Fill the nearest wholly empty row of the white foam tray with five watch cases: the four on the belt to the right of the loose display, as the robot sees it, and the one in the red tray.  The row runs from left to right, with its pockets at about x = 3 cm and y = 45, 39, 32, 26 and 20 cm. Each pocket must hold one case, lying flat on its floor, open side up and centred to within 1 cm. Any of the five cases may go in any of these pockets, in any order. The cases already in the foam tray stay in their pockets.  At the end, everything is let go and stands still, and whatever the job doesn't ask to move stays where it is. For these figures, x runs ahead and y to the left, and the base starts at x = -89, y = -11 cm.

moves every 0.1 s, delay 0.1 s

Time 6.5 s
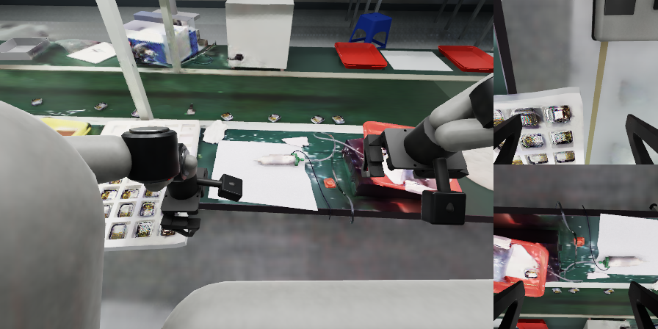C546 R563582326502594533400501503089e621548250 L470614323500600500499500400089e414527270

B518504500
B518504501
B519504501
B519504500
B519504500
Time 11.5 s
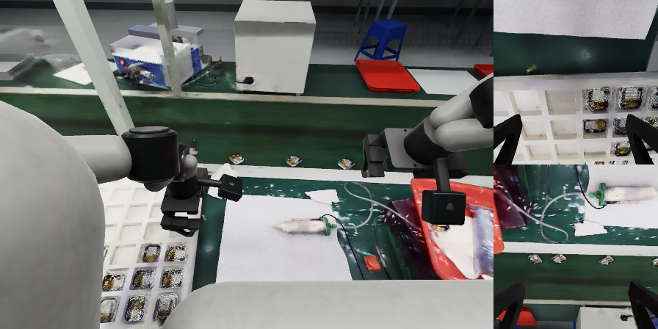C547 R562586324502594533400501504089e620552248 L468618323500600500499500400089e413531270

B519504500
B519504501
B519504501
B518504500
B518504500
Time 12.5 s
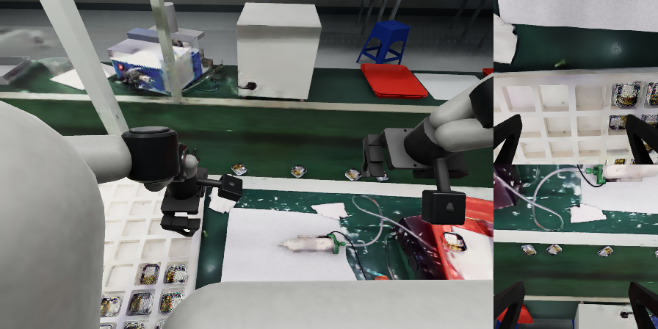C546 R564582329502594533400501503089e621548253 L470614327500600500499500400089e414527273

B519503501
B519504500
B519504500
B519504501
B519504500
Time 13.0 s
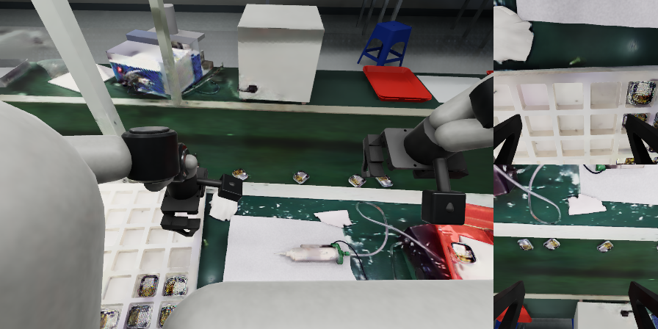C546 R564583323502594533400501504089e621550247 L470615321500600500498500400089e414529268

B519504500
B519504501
B519504501
B519504500
B519504500
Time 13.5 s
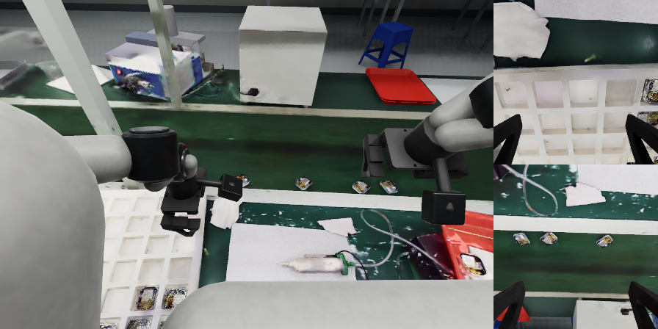C547 R566583326502594533400501504089e624550250 L473615324500600500499500400089e417528271

B519504500
B514503500
B509502500
hold
hold
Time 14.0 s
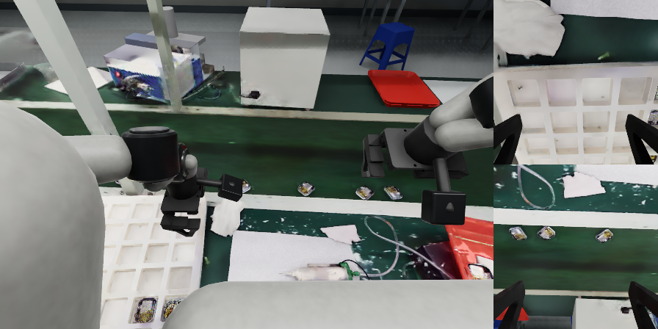C546 R562589321502594533400501504089e619555245 L468621320500600500498500400089e412534267

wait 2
R501500501e500500500
R504500505500503501500e500501500
R509499510500506502500e501501500
R515498515500509503500e501501501
R519498519500512505500e502501501
R524495524501515506500e502502502
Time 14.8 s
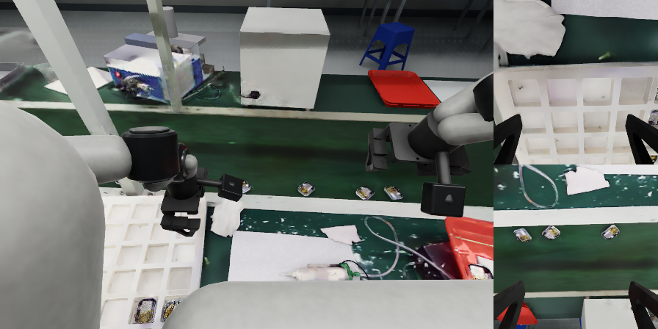C546 R566589325502595531401498512089e619556245 L468621320500600500498500400089e412534267

R527495527501517507500e502502502
R531495529502519507500e502503502
R534497529501520508500e502504503
R536499528501521509500e502505504
R538499529502522509500e502506504
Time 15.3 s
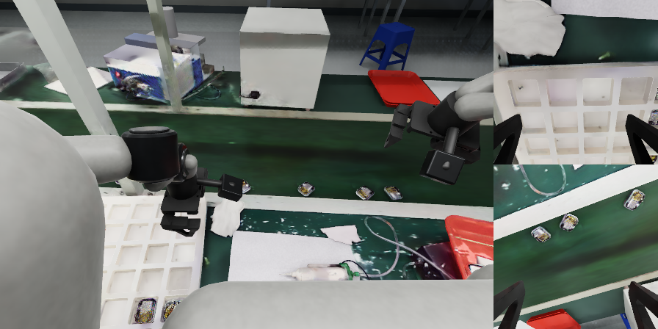C546 R580590337500596529411487543089e620557247 L468621320500600500498500400089e412534267

R537502528501522509500e501506506
R537508526499522509500e501506508
R535510525499521509500e500505509
R532512523499520509500e499505510
R527517520498519508500e499505511
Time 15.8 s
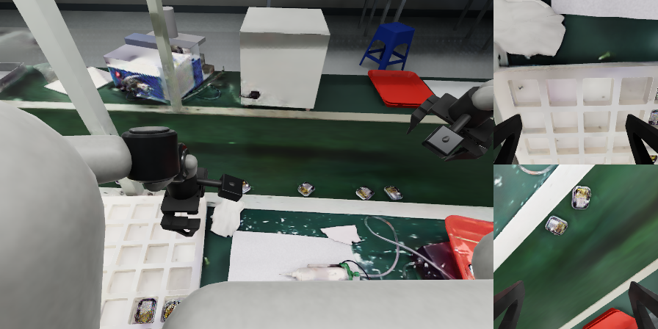C546 R599597349496597526436478574089e620560250 L468621320500600500498500400089e412534267

R522521518497518507500e498505512
R517524516496517506500e497505513
R513525515496516505500e496504514
R508525513496513503500e496503515
R504525511495511502500e495502515
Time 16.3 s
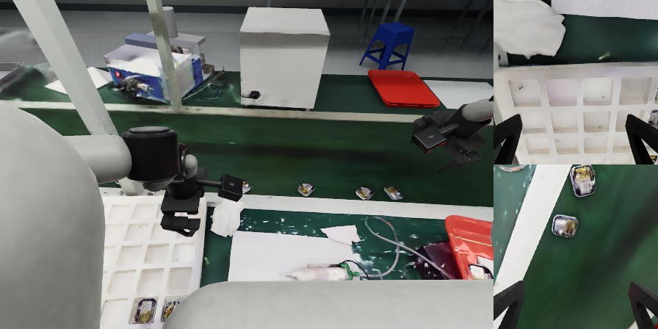C546 R608613356492598517464482591089e619562256 L468621320500600500498500400089e412534267

R500524509495510501500e495501515
R498522508496509500500e495500514
R496521507496507499500e495499514
R496520505496506498500e495498514
R495516504497505497500e495498512
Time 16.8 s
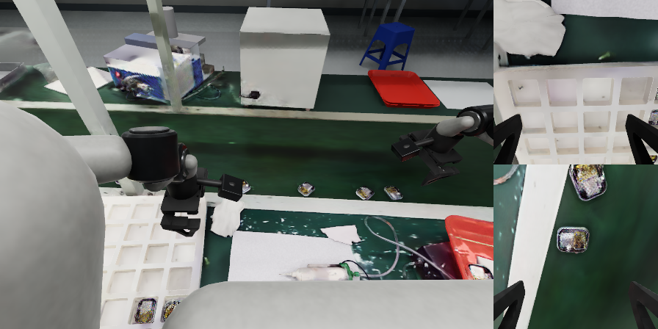C546 R607628357494600506478493597089e616562263 L468621320500600500498500400089e412534267

R496512504498504497500e495498511
R497510503498503497500e496498510
R498508503498502497500e496498508
R499505503e497498506
R500502503e498499504
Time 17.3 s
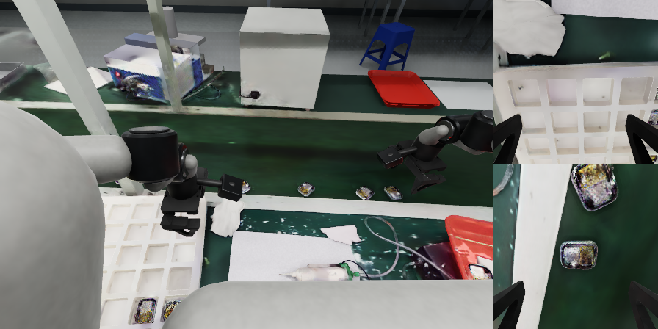C546 R605635356499600500483500598089e614561268 L468621320500600500498500400089e412534267

R501500503e499500502
R501500502
R501500502
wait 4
R501501500500500500474 L506502510500497500474
R500501500499500500474 L512504520500493500474
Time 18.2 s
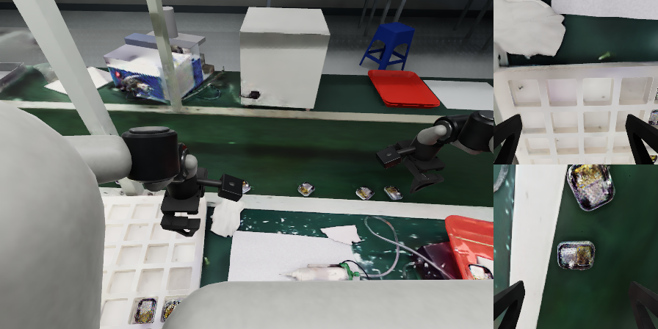C546 R605635357499600500483500599083e614561268 L468621320500600501499501400083e413535268

R499501501499500500487 L518506525499491499487
L522509521498491499500
R500502499 L521510522498491499500e519519530
R501502499 L522508523498491498500e521517529
R500502500 L520505527500490499500
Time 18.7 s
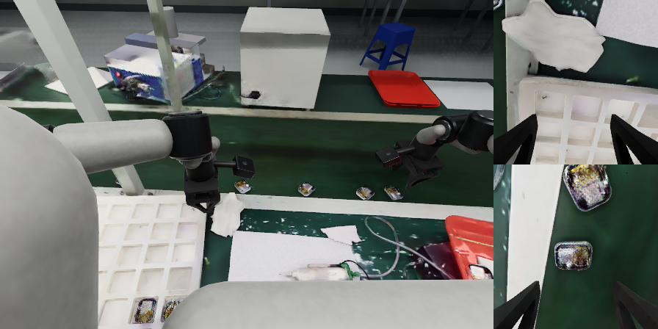C546 R605635358499600500484499599063e614561269 L474624333499600500516500401062e419544281

R499502500 L521504529501490499500
R499502500e500496502 L522508525499490499500
R500502500e500495502 L521511523499489499500
R500500502 L521511522499489499500
R500499503 L521510523499490499500
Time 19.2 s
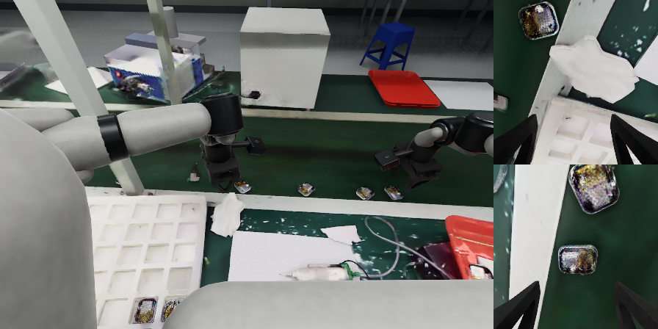C546 R605637357500600498483501599063e613561270 L482626348499600501535501406062e431552293

R499500502 L521511524499490499500
L520511526500490500500
R499501502 L519514523500491500500
R499501502 L517515518500492499500
L513513512500494499500
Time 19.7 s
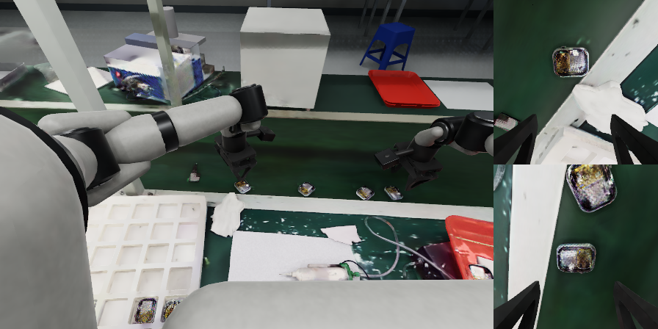C546 R605637357500600499484501599063e613561270 L491631361500600500552501414062e445559301

L507514506500496500500e515504505
L504515504500496501500e512504504
R500501500 L504513502499496500500
L505507503
R500504500 L503509500
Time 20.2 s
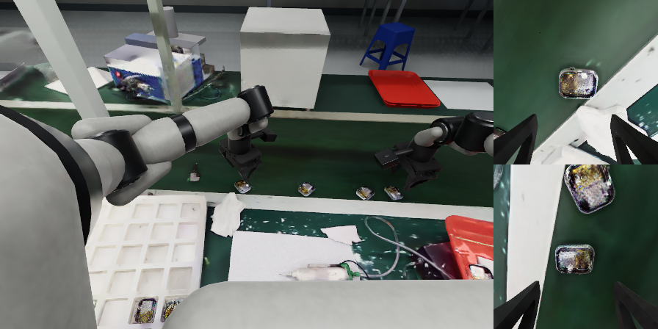C546 R605637357499600499484501599063e613561270 L493636364499600500558501419062e452563303

R500507500 L500510499
R500507500 L500510500
R500507499e499499502 L501509500
R500508499e499499502 L501508500
R500507499 L501508500e502498501
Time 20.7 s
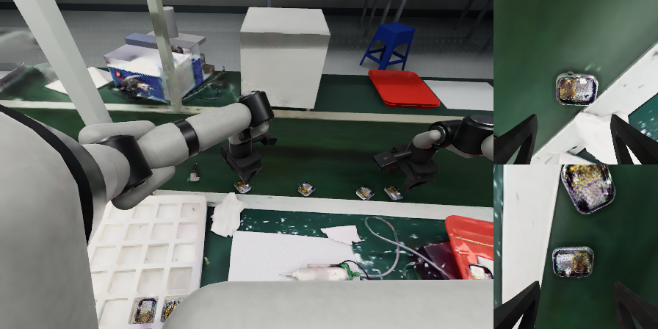C546 R605640357499600499484501599063e613562270 L493639364499600500558500419062e453564303

R499502502 L501507501e502496502
L501504499
L502499502
L502500500
L502500500
